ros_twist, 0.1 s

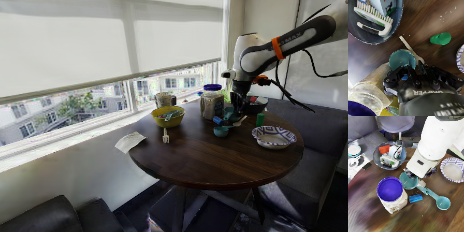R 654 -111 53, 10 -8 -99, -83 55 -12, 30. Camera 295 642 374, 68 -63 -37, -70 -71 -7

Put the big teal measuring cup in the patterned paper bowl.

twist: {linear: {x: 0.001, y: -0.002, z: -0.004}, angular: {x: 0.00, y: 0.00, z: 0.00}}
gripper: {position: 0.030}
